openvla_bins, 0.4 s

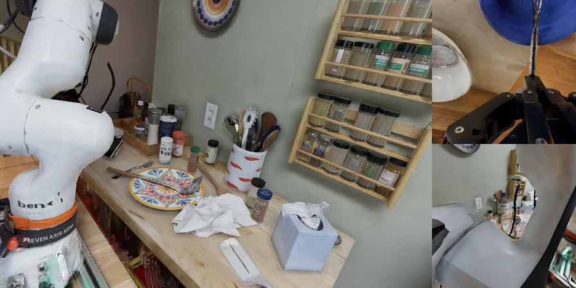R -639 -125 1153, 1 68 74, -93 -27 26, 6. Camera 523, 18 -91 -38

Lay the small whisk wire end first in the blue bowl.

127 130 129 128 128 128 0
